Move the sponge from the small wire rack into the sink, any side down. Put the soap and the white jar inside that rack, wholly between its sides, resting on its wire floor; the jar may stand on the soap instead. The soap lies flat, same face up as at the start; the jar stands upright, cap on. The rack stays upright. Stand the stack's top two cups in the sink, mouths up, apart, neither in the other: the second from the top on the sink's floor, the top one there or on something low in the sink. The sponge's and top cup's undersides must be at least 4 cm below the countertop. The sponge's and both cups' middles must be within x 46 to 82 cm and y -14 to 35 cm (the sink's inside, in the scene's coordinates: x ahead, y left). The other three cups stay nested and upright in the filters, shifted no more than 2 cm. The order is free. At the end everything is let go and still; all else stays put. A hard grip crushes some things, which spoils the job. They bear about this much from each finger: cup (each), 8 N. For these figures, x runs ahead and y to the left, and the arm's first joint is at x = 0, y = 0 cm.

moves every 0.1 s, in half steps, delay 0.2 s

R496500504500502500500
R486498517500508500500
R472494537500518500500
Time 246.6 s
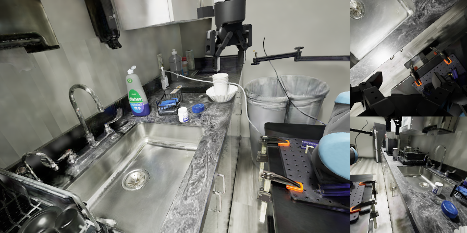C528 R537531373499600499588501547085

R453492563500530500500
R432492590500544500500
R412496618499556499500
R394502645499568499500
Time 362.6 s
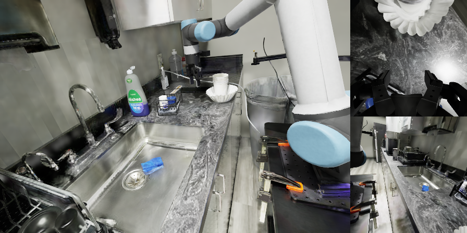C528 R519572474500600500541500409059

R712430598
R710432585
R643452554
R592470531
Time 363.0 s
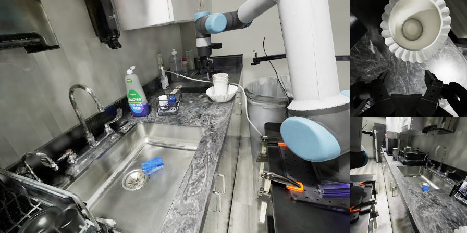C528 R542564486500600500541500409059

R551482516
R524492507
R511496503
R504498501
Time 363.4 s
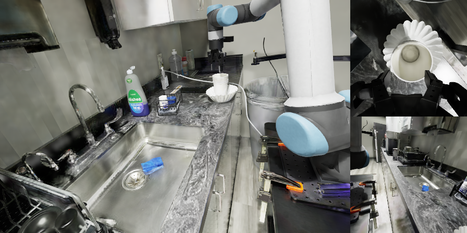C528 R553561490500600500541500409059

hold
hold
hold
hold
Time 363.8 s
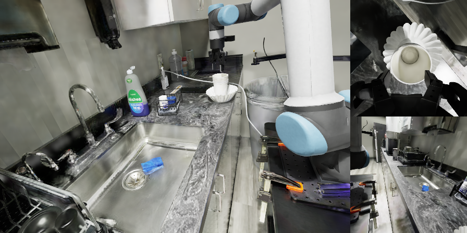C528 R554561490500600500541500409059

hold
R503506500
R507512499
R510518498
R514522497
R514522497
R514520497
R513518498
R513516498
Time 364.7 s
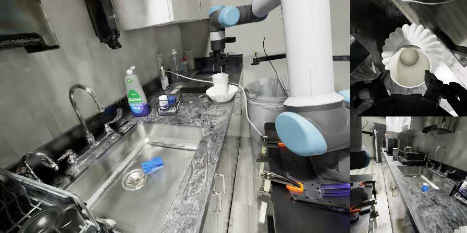C528 R555563490500600500541500409059

R511516500
R508514500
R506514500
R504514499
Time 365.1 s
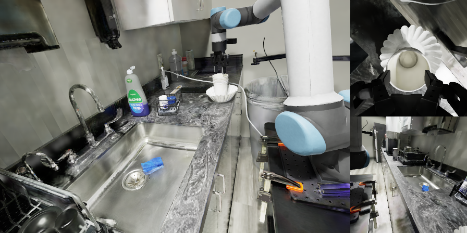C528 R557565489500600500541500409059

R503514500
R501514499
R501514499
R501514499
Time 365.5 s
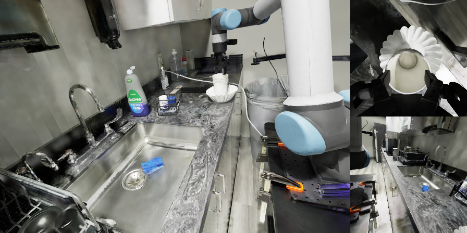C528 R557565489500600500541500409059

R501516499
R500516500
R500516500
R501516501
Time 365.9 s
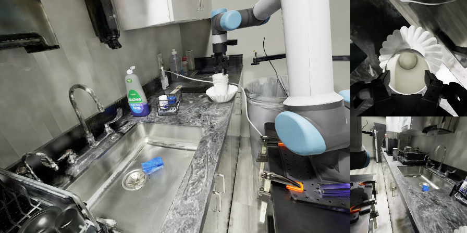C528 R557566489500600500541500409059

R500516500
R501518499
R501518499
R501516499
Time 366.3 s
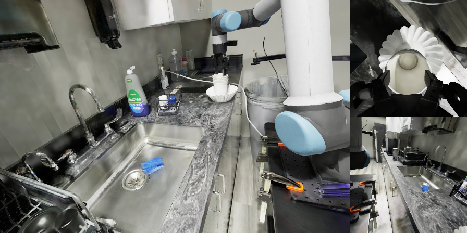C528 R557567489500600500541500409059

R501514499
R500512500
R500512500499500501507
R500510500499500501507
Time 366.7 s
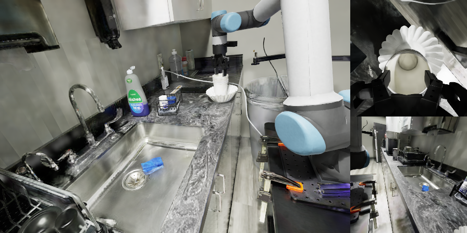C528 R557568489500600500541500409059

R500508500499500501507
R500504500500500500507
hold
hold
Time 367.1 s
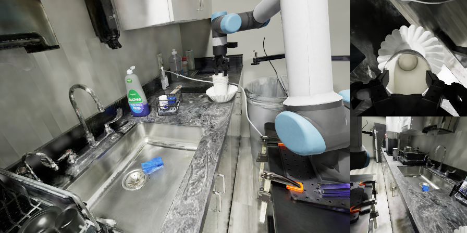C528 R557569489500600500541500409066

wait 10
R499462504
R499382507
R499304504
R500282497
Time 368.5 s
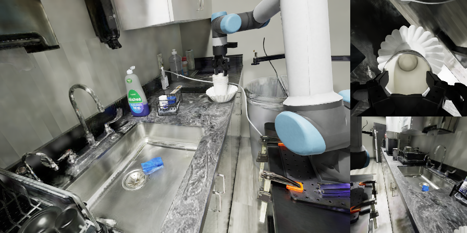C528 R557567490500600500541500409066

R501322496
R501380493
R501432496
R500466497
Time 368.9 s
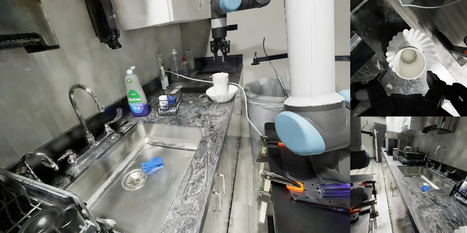C528 R557544490500600500541500409066

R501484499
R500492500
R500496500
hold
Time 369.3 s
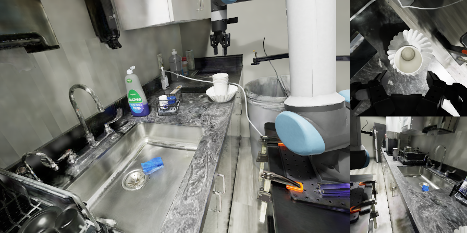C528 R557540489500600500541500409066

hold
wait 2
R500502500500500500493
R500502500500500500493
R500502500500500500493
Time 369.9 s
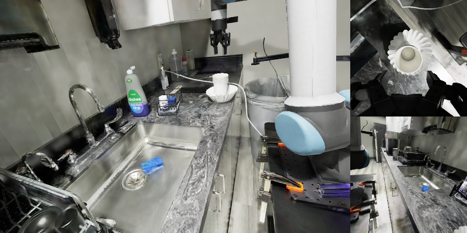C528 R557540489500600500541500409066

hold
hold
hold
hold
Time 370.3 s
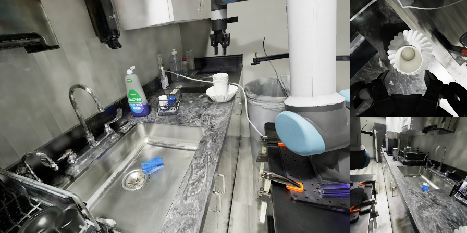C528 R557540489500600500541500409059

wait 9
R499528501
R493592501
R489652497
R487668493
R489638492
R491594492
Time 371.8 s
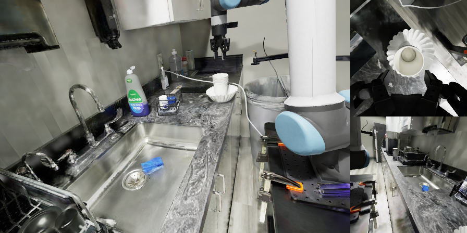C528 R556551490500600500541500409059

R494554494
R497528497
R499516499
R499508499
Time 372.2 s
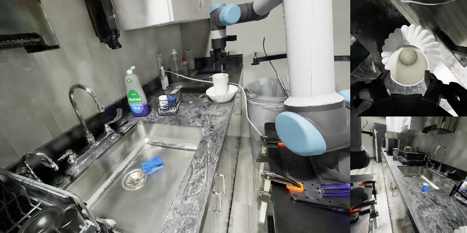C528 R556561489500600500541500409059

hold
hold
hold
hold
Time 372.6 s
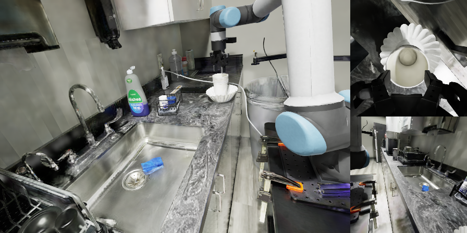C528 R555563488500600500541500409059

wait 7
R503504503
R506510503
R507514504
R510516504
R511520506
R511520506
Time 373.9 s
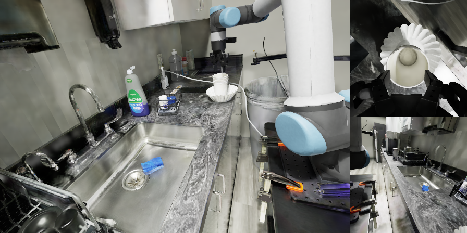C528 R556563489500600500541500409059

R510520504
R509518503
R507518501
R507518501
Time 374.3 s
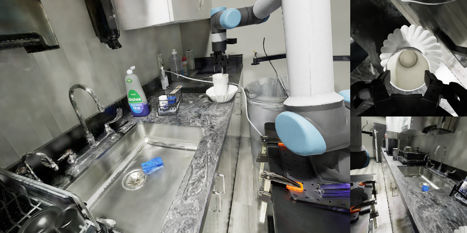C528 R556564489500600500541500409059

R506518500
R504516501
R504516501
R504516501
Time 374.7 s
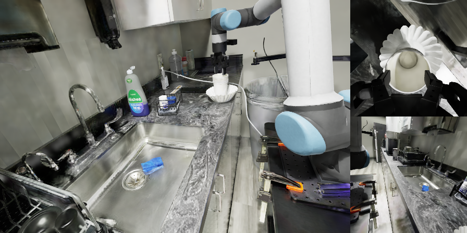C528 R557566489500600500541500409059

R504516501
R504514501
R504514501
R504514501
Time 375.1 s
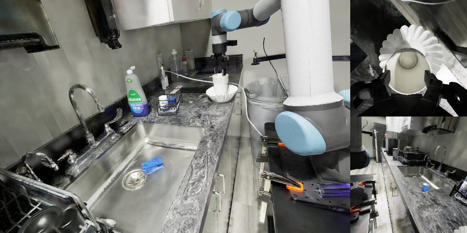C528 R557567489500600500541500409059

R504514501
R506516500
R506516500
R506514500
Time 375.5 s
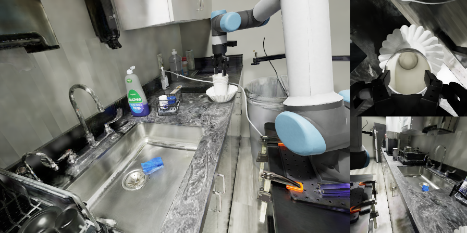C528 R557568489500600500541500409059

R504512501
R504510501
R503508500
R503508500
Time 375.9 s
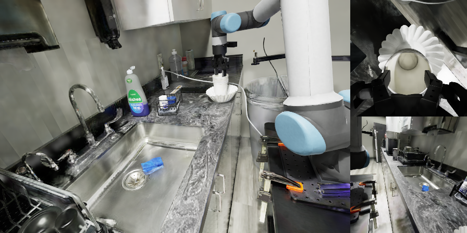C528 R557568489500600500541500409059

R503506500
hold
hold
hold
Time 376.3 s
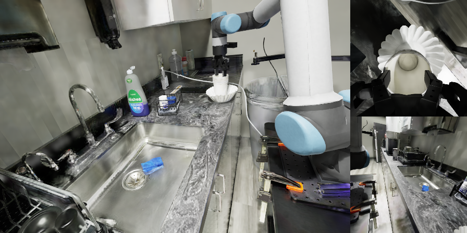C528 R557569489500600500541500409059

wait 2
R500498500500500500508
R500498500500500500508
R500498500500500500508
R500498500500500500508
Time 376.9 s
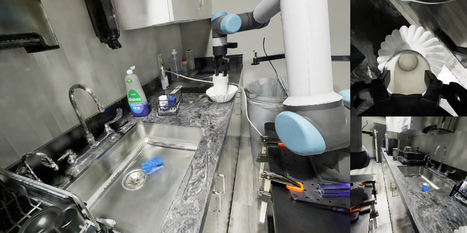C528 R557569489500600500541500409059

R500498500500500500506
hold
hold
hold
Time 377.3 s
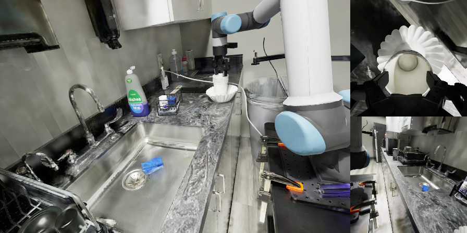C528 R557569489500600500541500409067

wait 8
R500494500
R500488500
R500476500
R500466500
R500464500
R500472500
R499480499
R499488499
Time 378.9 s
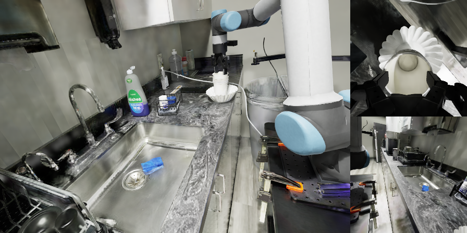C528 R557566490500600500541500409067

R499492499
R499494499
R499496499
hold
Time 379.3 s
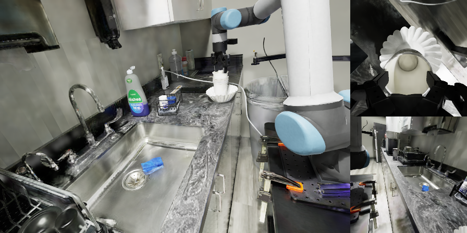C528 R557565489500600500541500409067

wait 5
R500472503
R500406506
R500340503
R501322499
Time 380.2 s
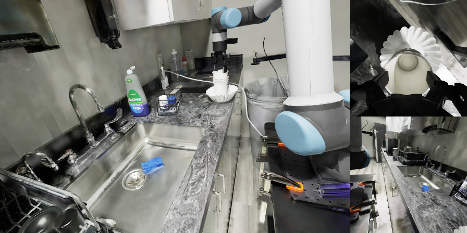C528 R557562490500600500541500409067

R501356496
R501402496
R501446496
R501474499
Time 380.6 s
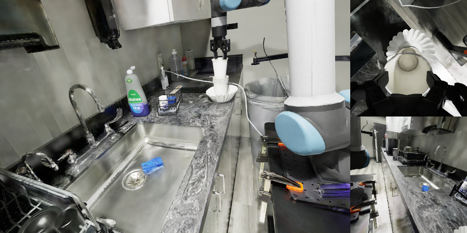C528 R557543490500600500541500409067

R500488500
R500494500
hold
hold
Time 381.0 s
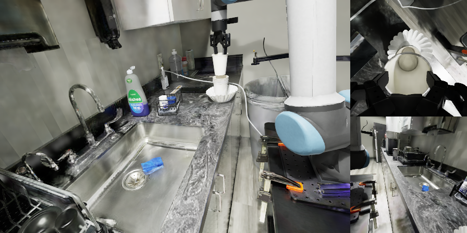C528 R557540489500600500541500409067

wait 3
R476500479
R414496422
R341492339
R353492350
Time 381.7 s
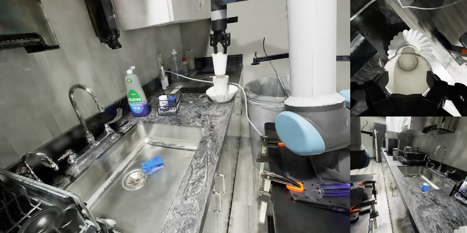C528 R556540488500600500541500409067

R317492281
R362494326
R349496277
R389498327
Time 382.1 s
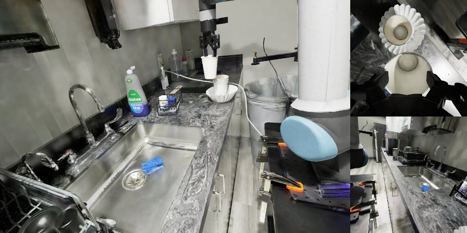C528 R535538467500600500541500409067

R392500302
R413502326
R439504368
R462504413
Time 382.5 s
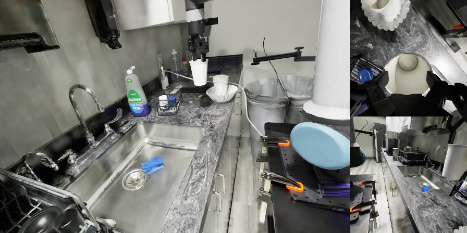C528 R521538444500600500541500409067

R480504452
R490502476
R496502490
R499502496
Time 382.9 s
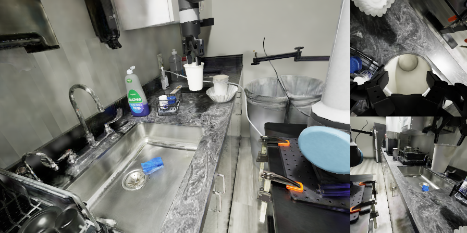C528 R517538434500600500541500409067

hold
hold
R501500504
R501500504
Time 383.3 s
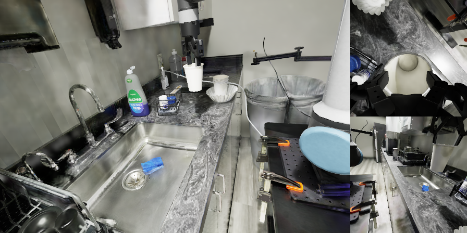C528 R516538433500600500541500409067

R501500504
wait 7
R490514496
R460546486
R418598467
R372658436
R336714396
R363682405
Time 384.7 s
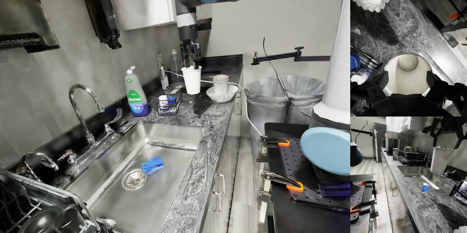C528 R510545432500600500540500409067

R354714369
R397660394
R389694356
R421648383
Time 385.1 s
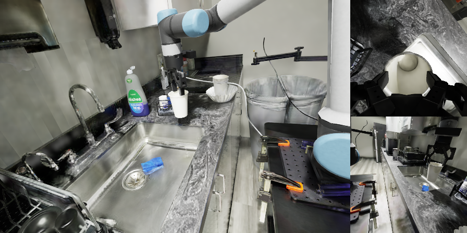C528 R492569420500600500540500409067

R416680345
R423700316
R443664344
R453668331
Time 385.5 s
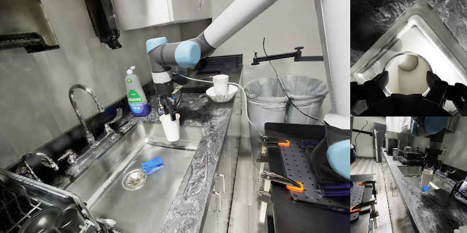C528 R482589404500600500540500409067

R469650341
R482624364
R490588401
R496554435
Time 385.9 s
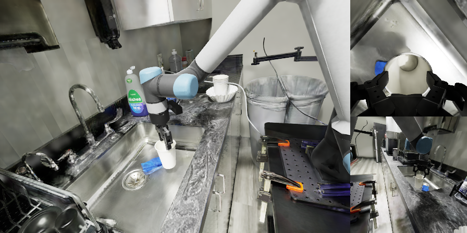C528 R476609385500600500540500409067

R500530463
R501516479
R501508487
R501504490
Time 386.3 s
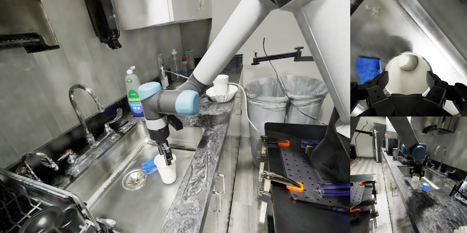C528 R475615379500600500540500409067

R503502491
R503502494
hold
hold
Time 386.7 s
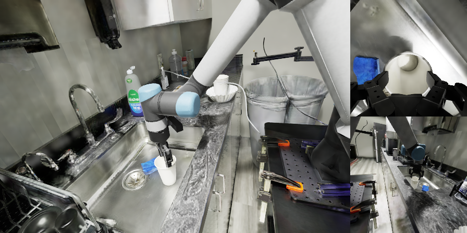C528 R475616377500600500541500409067

hold
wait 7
R499498501499500501492
R499498501499500501492
R499498501500500500492
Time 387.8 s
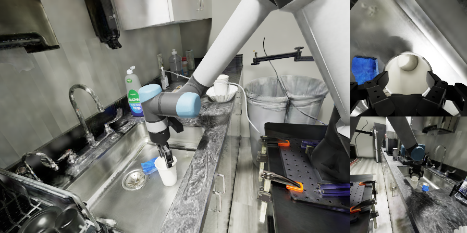C528 R475616377500600500541500409067

hold
hold
hold
hold
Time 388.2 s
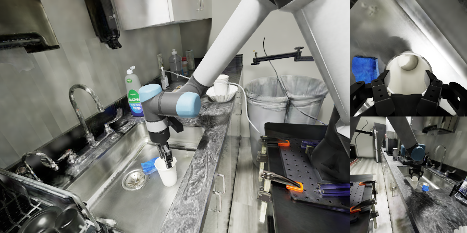C528 R475616377500600500541500409059

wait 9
R496468501
R494396503
R496326501
R501308499
R504344499
R506396497
